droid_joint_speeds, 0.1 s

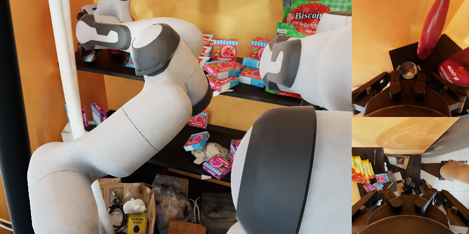R joints 0 -40 1 -153 0 113 46, 332 -215 771, 0 0 -100, -100 0 0, 85. L joints -45 58 87 -105 -48 140 -63, 631 571 796, 24 60 -77, 93 -37 0, 44. Camera -328 -134 1264, 78 29 -55, 35 -94 0

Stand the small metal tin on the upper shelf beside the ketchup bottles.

[0.00, 0.00, 0.00, 0.00, 0.00, 0.00, 0.00, 0.00, 0.06, 0.01, -0.06, 0.02, -0.02, 0.04, 0.00, 0.62]
